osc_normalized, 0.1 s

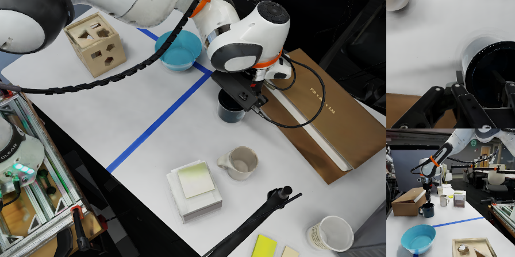R 625 -274 111, -2 1 -100, -4 100 1, 40. Camera 219 -544 842, 28 36 -89, 79 -61 0

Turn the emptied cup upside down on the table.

[0.003, 0.000, -0.017, 0.000, 0.000, 0.000, 0.10]
